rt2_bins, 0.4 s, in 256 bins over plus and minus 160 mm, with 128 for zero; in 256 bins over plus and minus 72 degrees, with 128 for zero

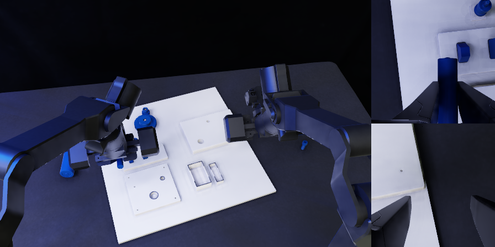R 401 -255 82, 54 0 -84, -1 -100 0, 44. L 366 86 81, 34 2 -94, 8 -100 1, 11. Camera -109 -10 734, 65 -8 -76, -14 -99 -1

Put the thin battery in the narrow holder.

0 103 54 126 129 133 103 124 109 38 128 130 126 132 243
